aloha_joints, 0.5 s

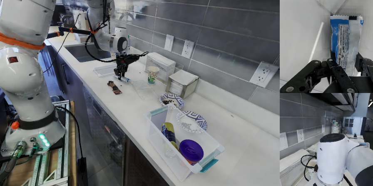R joints 17 26 22 -122 -18 146 -74, 443 368 19, 1 0 -100, -81 -58 -1, 36. Camera 188 -511 514, 36 74 -56, 92 -38 9
[0.304, 0.453, 0.384, -2.124, -0.313, 2.548, -1.288, 0.41]

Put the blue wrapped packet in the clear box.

[0.260, 0.318, 0.443, -2.131, -0.217, 2.422, -1.357, 0.00]
